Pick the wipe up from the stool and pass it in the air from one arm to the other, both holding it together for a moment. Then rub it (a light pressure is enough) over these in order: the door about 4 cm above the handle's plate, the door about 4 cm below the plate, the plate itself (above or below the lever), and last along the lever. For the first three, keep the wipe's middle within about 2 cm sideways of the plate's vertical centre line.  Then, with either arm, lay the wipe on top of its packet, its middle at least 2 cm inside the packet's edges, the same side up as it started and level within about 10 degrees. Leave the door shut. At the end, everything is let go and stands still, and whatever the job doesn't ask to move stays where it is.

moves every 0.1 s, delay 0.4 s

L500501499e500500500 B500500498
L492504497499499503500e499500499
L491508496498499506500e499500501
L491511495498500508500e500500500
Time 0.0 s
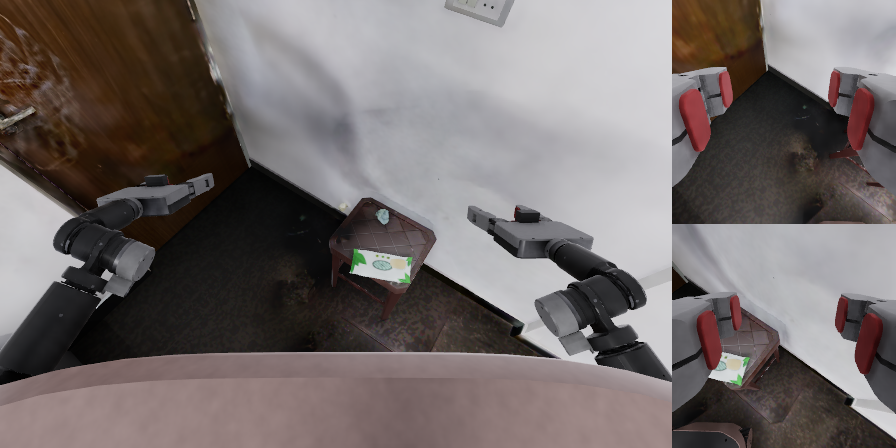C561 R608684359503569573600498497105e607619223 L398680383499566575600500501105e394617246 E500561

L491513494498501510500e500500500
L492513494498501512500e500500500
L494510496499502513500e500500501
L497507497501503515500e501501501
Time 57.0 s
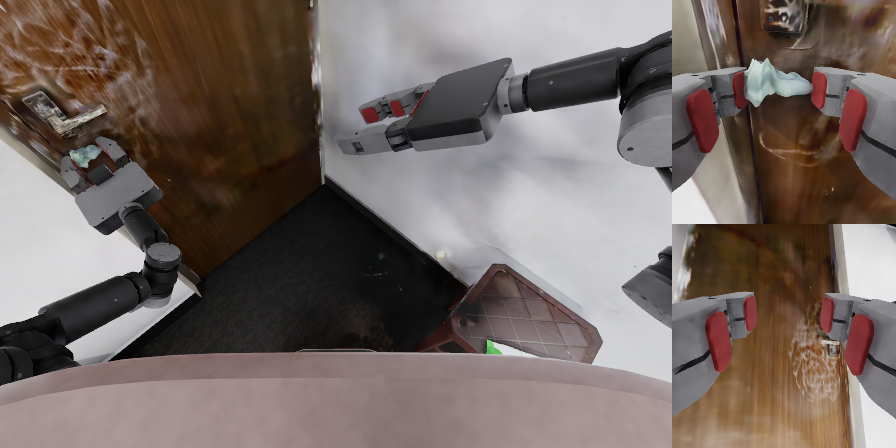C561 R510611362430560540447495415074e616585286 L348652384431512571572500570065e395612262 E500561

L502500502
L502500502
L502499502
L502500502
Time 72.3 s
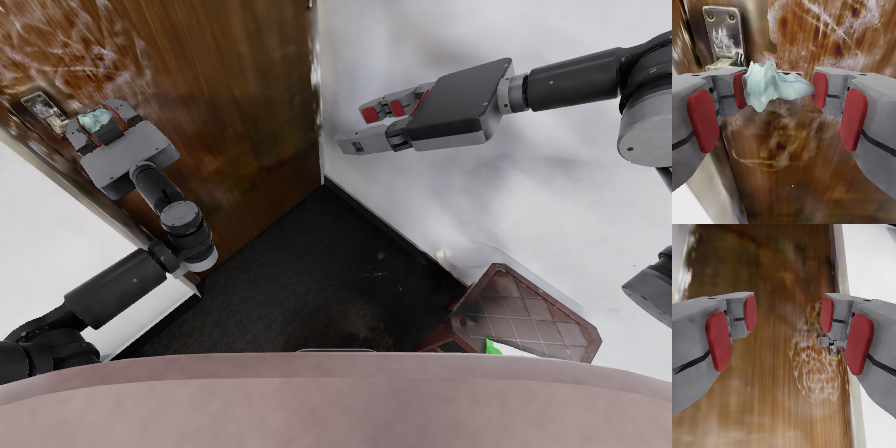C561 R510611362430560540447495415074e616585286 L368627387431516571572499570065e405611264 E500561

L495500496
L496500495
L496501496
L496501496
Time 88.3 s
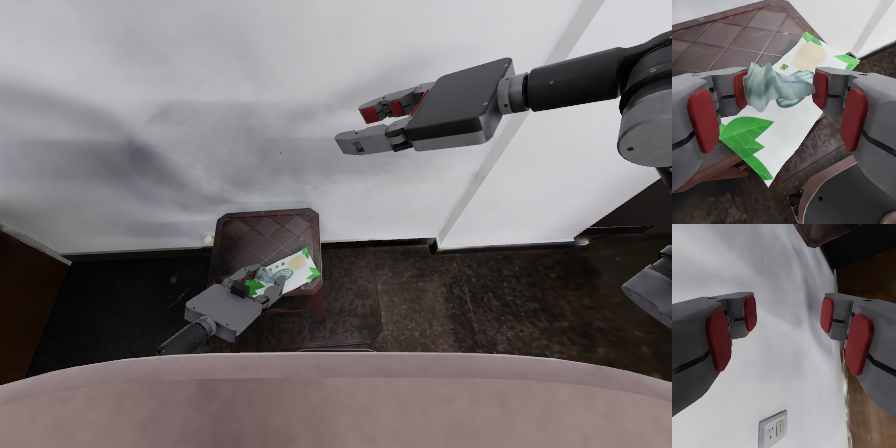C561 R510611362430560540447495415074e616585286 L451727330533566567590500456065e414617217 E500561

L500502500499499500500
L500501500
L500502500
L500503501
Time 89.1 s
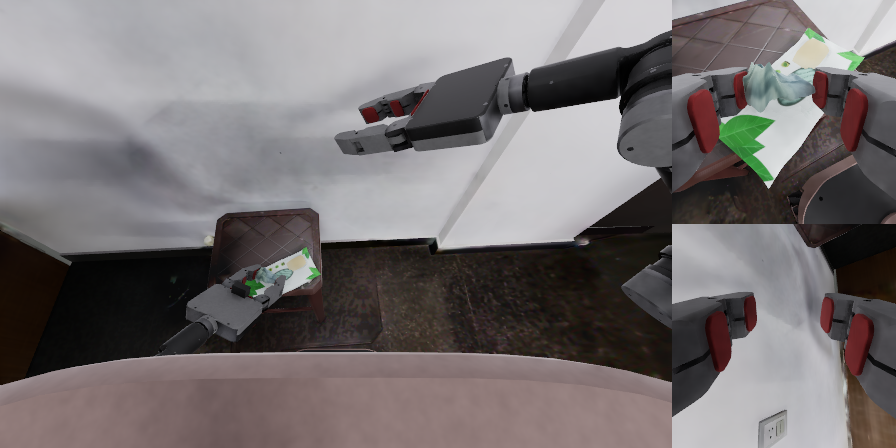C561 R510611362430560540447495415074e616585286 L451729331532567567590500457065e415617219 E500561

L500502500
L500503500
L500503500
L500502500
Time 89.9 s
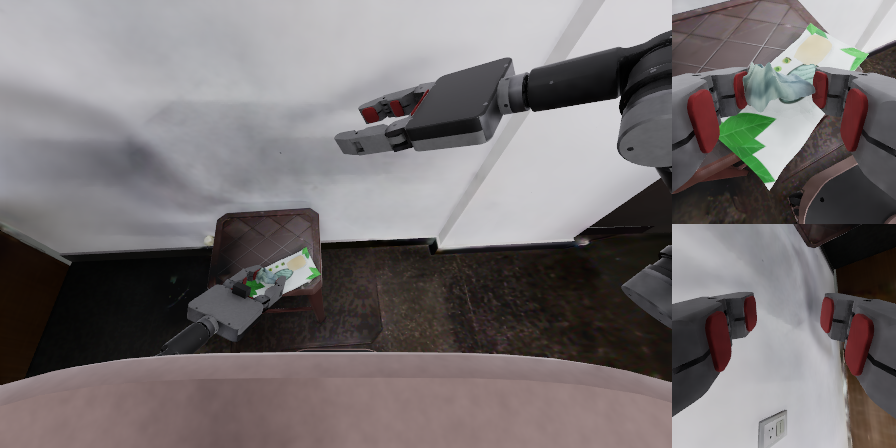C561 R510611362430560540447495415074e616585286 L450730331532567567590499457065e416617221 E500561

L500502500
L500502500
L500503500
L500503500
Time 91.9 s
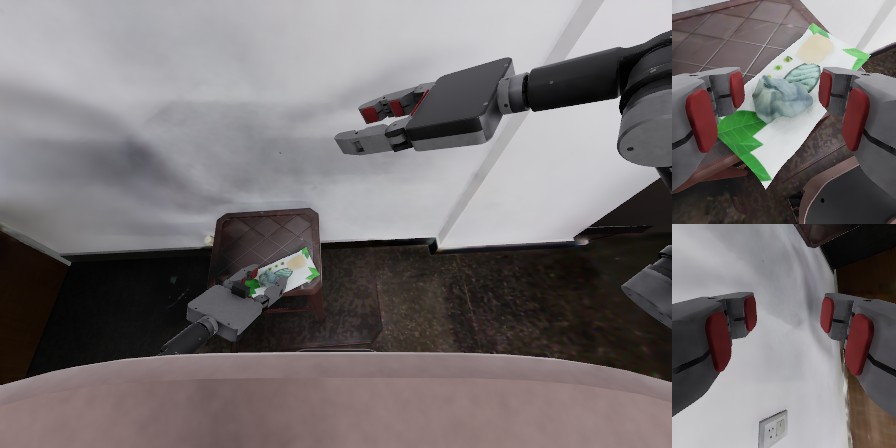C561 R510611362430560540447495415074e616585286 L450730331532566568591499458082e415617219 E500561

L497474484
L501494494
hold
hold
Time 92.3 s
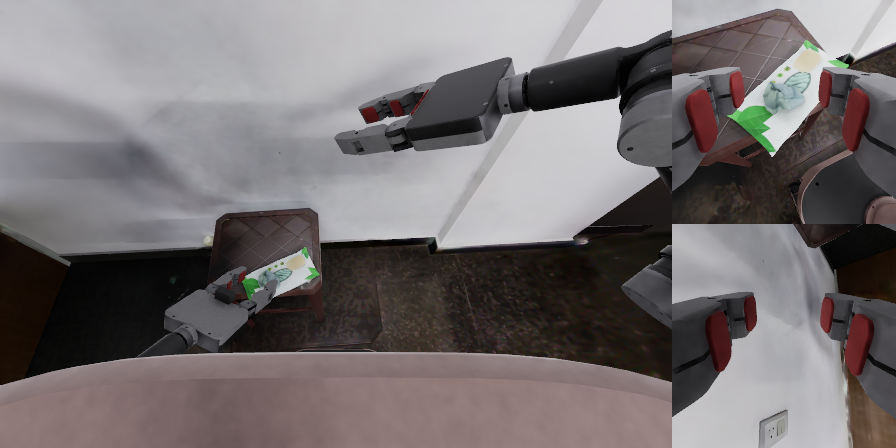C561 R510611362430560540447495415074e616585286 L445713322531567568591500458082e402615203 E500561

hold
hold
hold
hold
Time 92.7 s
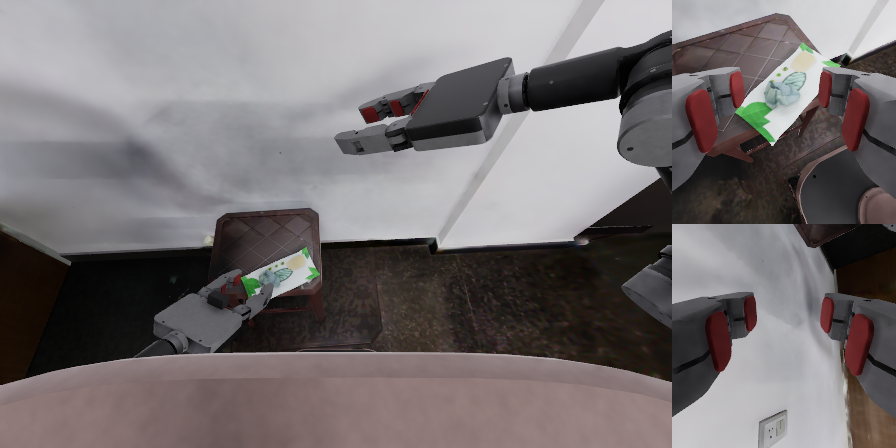C561 R510611362430560540447495415074e616585286 L444710319532567567590500457082e397613198 E500561

hold
hold
hold
hold
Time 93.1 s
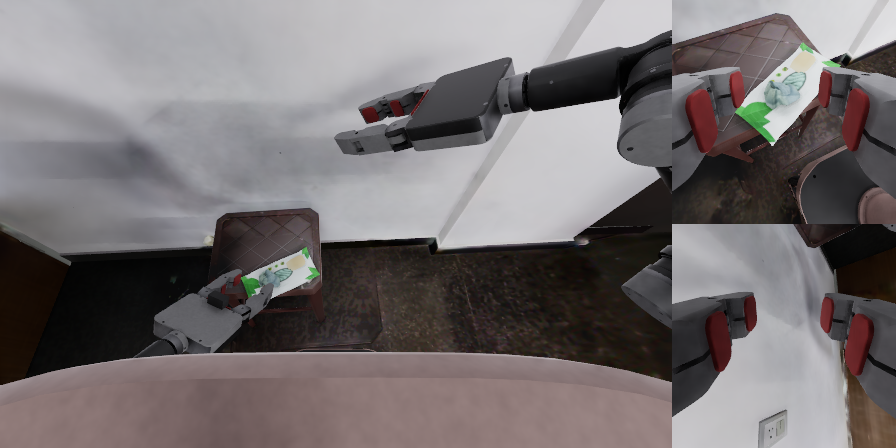C561 R510611362430560540447495415074e616585286 L444710319532567567590500457082e397613198 E500561

hold
hold
hold
hold
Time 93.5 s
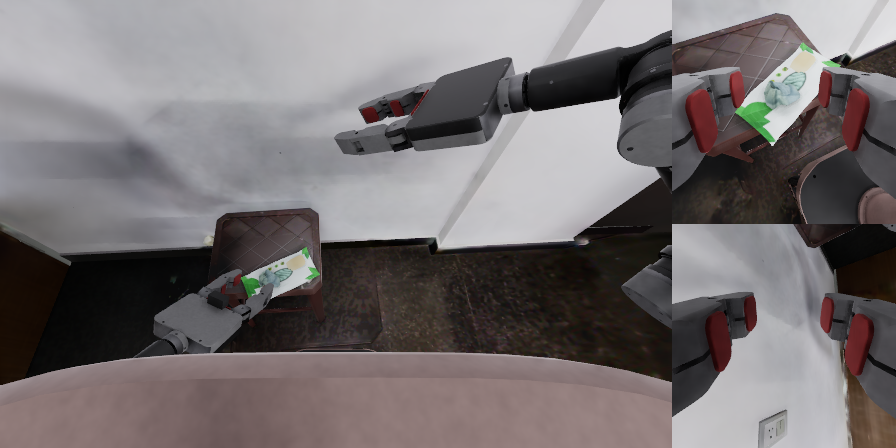C561 R510611362430560540447495415074e616585286 L444710319532567567590500457082e397613198 E500561

done
